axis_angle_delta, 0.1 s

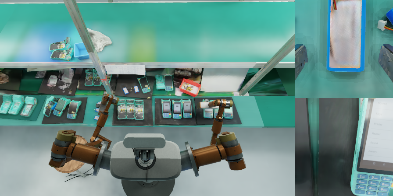R 428 -465 96, 32 -2 -95, 0 -100 2, 84. L 427 408 27, 3 40 -91, 100 -8 -1, 56. Camera -137 -21 1327, 46 2 -89, 1 -100 -1

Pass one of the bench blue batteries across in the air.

right position: 0.2 0.0 0.2
left position: 0.0 -0.1 -0.7; rotation: 0.06 -0.10 -0.99 0.6; gripper: 5.4
